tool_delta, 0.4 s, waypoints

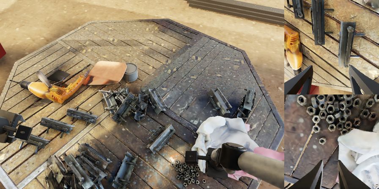R 258 813 304, 0 100 1, 20 -1 98, 22. L -453 707 428, 14 89 43, -26 45 -85, 53. Camera 879, 0 77 64, 100 0 0

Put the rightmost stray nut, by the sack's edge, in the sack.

R514486528502501487501 L500500500500500500501
